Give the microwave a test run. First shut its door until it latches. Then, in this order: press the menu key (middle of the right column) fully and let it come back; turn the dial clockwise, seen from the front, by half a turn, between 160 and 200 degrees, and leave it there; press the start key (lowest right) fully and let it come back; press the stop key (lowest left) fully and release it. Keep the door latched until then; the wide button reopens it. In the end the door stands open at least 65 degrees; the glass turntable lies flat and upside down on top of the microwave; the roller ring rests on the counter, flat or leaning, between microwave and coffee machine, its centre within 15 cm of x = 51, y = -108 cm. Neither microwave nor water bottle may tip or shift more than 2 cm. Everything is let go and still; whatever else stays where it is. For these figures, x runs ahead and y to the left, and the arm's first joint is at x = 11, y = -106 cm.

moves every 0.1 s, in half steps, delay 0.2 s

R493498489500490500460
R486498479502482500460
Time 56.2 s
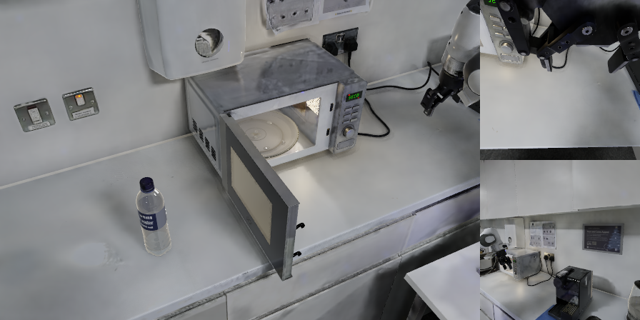C539 R635667507510594532411523460088e707595395

R474496460502466500460
R467492447504454500460
R464490437504446500460
R463488433504444502460
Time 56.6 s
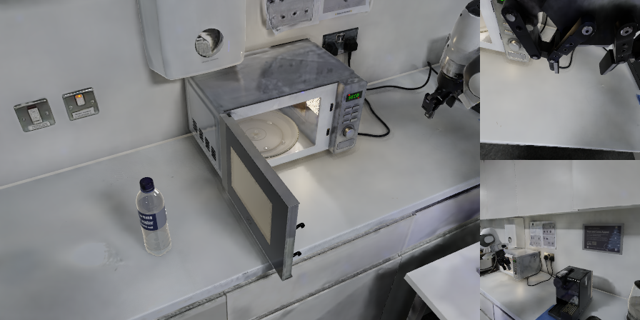C539 R631667503507594533417524450057e710596395

R465488433504442502460
R465488433504442502461
R465488433504442502470
R466490435504442504479
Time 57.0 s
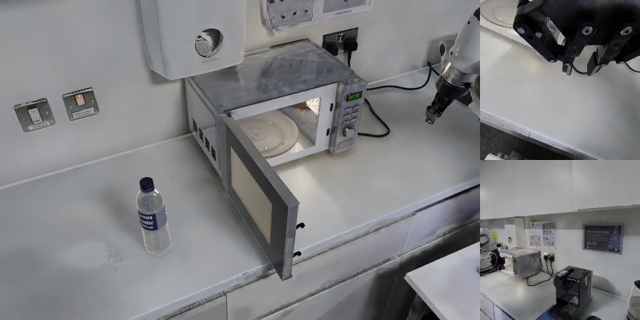C539 R625666493499594535434526429021e718598394

R464490435504442504488
R462490435502442502500
R459488432504442502500
R455488432504442502500
